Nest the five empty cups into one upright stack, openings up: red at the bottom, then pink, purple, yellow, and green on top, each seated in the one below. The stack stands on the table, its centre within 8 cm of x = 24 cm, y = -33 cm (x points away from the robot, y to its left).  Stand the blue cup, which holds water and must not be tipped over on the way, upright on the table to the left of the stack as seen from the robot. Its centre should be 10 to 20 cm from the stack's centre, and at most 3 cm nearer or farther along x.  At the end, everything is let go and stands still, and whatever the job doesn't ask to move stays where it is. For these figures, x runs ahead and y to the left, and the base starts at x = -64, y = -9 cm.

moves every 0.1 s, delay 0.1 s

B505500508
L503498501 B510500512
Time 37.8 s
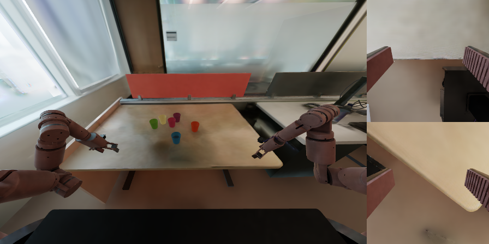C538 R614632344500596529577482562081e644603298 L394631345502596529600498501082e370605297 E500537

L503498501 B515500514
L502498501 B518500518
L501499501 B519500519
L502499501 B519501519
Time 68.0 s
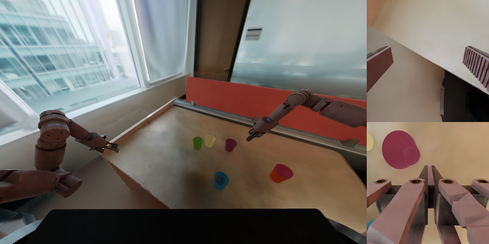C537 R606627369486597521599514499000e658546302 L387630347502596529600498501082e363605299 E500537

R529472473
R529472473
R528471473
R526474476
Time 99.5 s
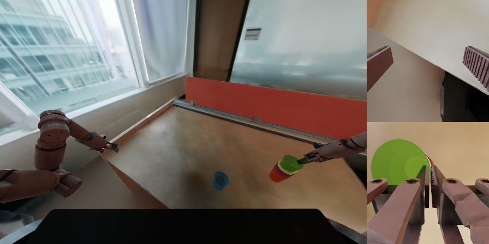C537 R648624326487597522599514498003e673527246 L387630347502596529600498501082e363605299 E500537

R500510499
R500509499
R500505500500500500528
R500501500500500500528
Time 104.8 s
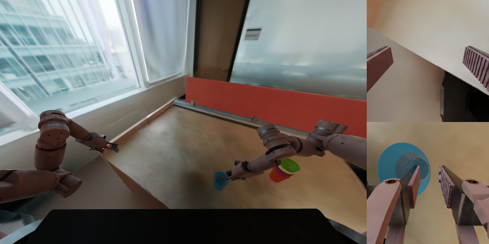C537 R557646315486597522599515498024e627581317 L387630347502596529600498501082e363605299 E500537

R500510501499500499493
R499509502499500499493
R499505501500500500479
R500501500500500500482
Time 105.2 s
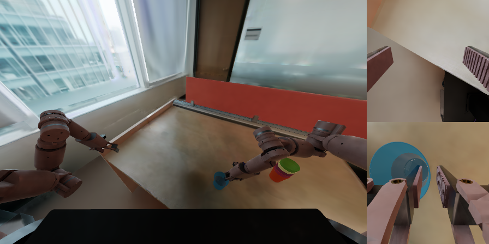C537 R557649316487597521599514497009e627581317 L387630347502596529600498501082e363605299 E500537

R501500500500500500492
hold
hold
hold
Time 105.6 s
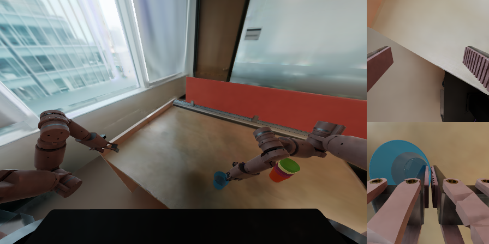C537 R557649316487597521599514498003e627581317 L387630347502596529600498501082e363605299 E500537

R500493500
R500485500
R499477501
R499472501
R499483501
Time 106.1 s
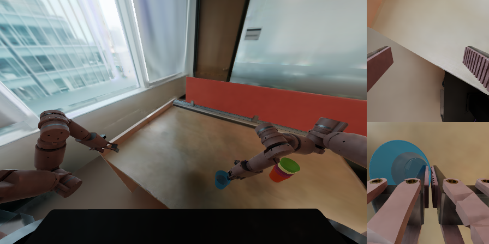C537 R558643315488597520599513497003e626578319 L387630347502596529600498501082e363605299 E500537

R499496501
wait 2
R501500500e502499500
R505502501499498499498e506497499
R509505501497496498498e511495497
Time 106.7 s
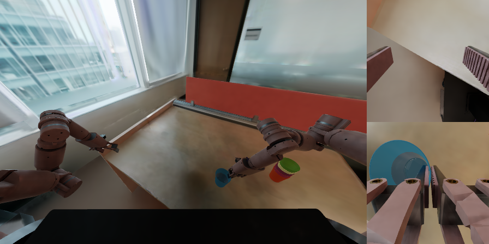C537 R557640316487597521599513499003e627575320 L387630347502596529600498501082e363605299 E500537

R514508502496495497498e517493496
R518509503496495496498e520491494
R521510504495494497498e524488492
R523510505494493498498e529486489
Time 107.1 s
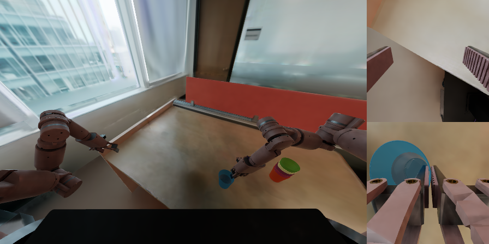C537 R563643317490598514599510506003e633572318 L387630347502596529600498501082e363605299 E500537

R527510507494494498498e531484486
R529508509494495499498e531482484
R530507512495495501498e532480481
R531506516497496502498e532479479
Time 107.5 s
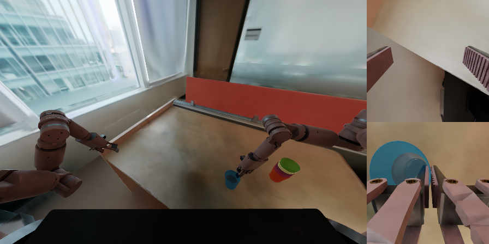C537 R574647320490599504598509517003e646565312 L387630347502596529600498501082e363605299 E500537

R533504519498497503498e530478477
R535501522500499503498e528478475
R536500525502499503498e524478475
R537498527504499503498e522478474
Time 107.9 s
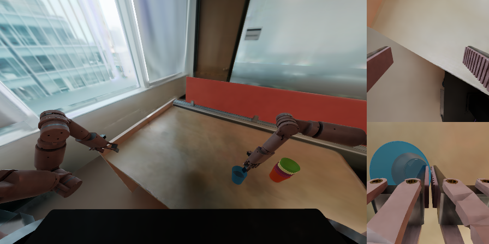C537 R587648328485599502596514522003e658556302 L387630347502596529600498501082e363605299 E500537

R539496527505501502498e519479475
R539494526506501502498e516481476
R538493525506501501498e513483477
R535493521506501500498e510485481
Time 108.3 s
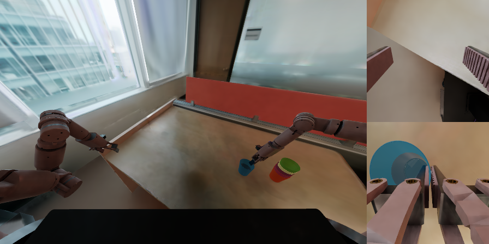C537 R603646339481598509596516524003e666548292 L387630347502596529600498501082e363605299 E500537

R530493519506501500498e508487484
R522495512504501499498e505492489
R513497507e503495493
R505499503e501498497
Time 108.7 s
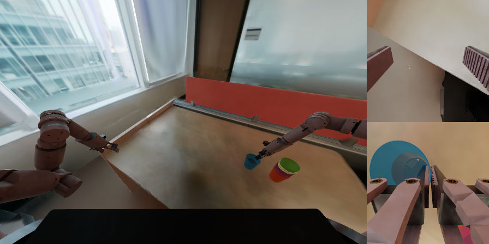C537 R614644346482597516596514524003e669543286 L387630347502596529600498501082e363605299 E500537

hold
hold
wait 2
R500503500
R500507500501500501498
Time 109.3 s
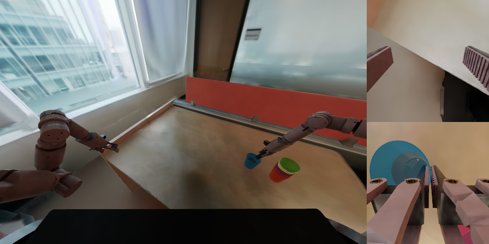C537 R614644347482597517596514524003e669543286 L387630347502596529600498501082e363605299 E500537

R500509500
R500510499
R500507500
R500506500
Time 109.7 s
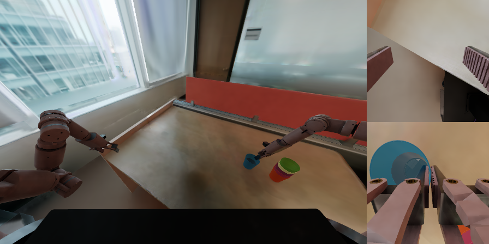C537 R614647347481597518596515524003e669544286 L387630347502596529600498501082e363605299 E500537

R500503500500500500528
R500500500500500500528
R500499500500500500522
R500499500500500500506
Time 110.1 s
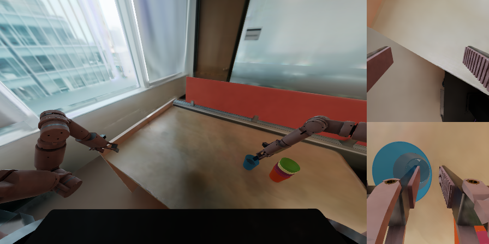C537 R614648347481597518596515524027e669544286 L387630347502596529600498501082e363605299 E500537

R500489500
R500480500
R499465500
R498454500
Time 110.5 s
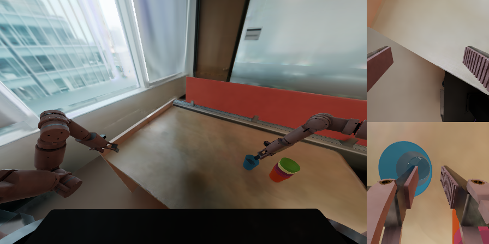C537 R614641346481597516596514524029e669542285 L387630347502596529600498501082e363605299 E500537

R489450497
R481451493
R474454490501499500540
R469458488501499500540
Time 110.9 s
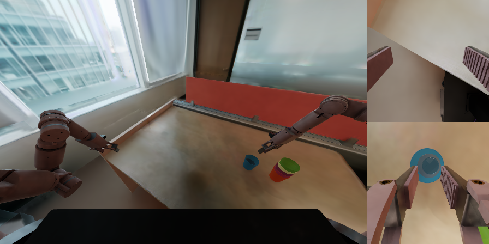C537 R608620342482597517596514523040e669538285 L387630347502596529600498501082e363605299 E500537

R472466489501499500540
R478473492501500500523
R488486496500500500511
R496496500
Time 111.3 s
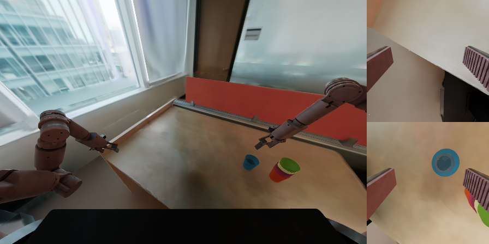C537 R598609339481597518596514524080e667538289 L387630347502596529600498501082e363605299 E500537

hold
hold
hold
hold
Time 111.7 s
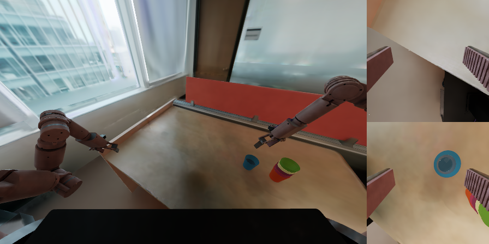C537 R598609339481597517596514524080e666538290 L387630347502596529600498501082e363605299 E500537

hold
hold
hold
hold
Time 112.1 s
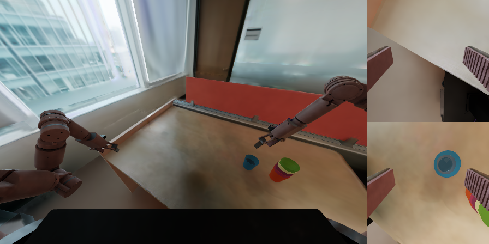C537 R598609339481597517596514524080e666538290 L387630347502596529600498501082e363605299 E500537

hold
hold
hold
hold
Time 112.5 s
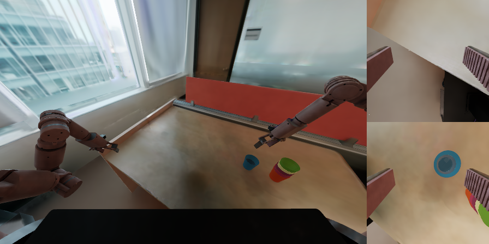C537 R598609339481597517596514524080e666538290 L387630347502596529600498501082e363605299 E500537

hold
hold
hold
hold
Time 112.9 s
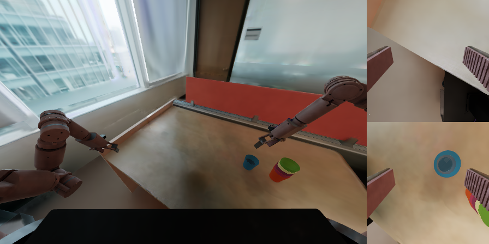C537 R598609339481597517596514524080e666538290 L387630347502596529600498501082e363605299 E500537

done
